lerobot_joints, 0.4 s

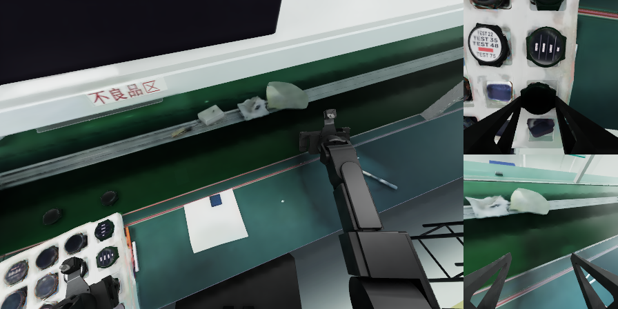R joints -5 9 1 -86 1 1 34, 606 -269 129, 84 -8 -54, 1 -99 16, 99. L joints -53 -20 6 117 33 29 -47, 154 352 65, 21 13 -97, 46 -89 -1, 55. Torso joints 17. Base. Camera 219 25 647, 50 1 -86, 0 -100 -1
{"right_j1.pos": -5.4, "right_j2.pos": 8.6, "right_j3.pos": 0.5, "right_j4.pos": -85.5, "right_j5.pos": 0.6, "right_j6.pos": 0.7, "right_j7.pos": 33.9, "right_grip.pos": 99, "left_j1.pos": -53.2, "left_j2.pos": -19.9, "left_j3.pos": 6.5, "left_j4.pos": 117.4, "left_j5.pos": 32.8, "left_j6.pos": 28.6, "left_j7.pos": -47.2, "left_grip.pos": 55, "t1.pos": 17.4, "forward.pos": 0.0, "left.pos": 0.0, "turn_left.pos": 0.0}

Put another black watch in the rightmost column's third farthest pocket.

{"right_j1.pos": -5.4, "right_j2.pos": 8.6, "right_j3.pos": 0.5, "right_j4.pos": -85.5, "right_j5.pos": 0.6, "right_j6.pos": 0.7, "right_j7.pos": 33.9, "right_grip.pos": 99, "left_j1.pos": -52.5, "left_j2.pos": -19.8, "left_j3.pos": 6.3, "left_j4.pos": 117.3, "left_j5.pos": 33.0, "left_j6.pos": 28.8, "left_j7.pos": -47.5, "left_grip.pos": 42, "t1.pos": 17.4, "forward.pos": -0.1, "left.pos": 0.0, "turn_left.pos": 0.0}
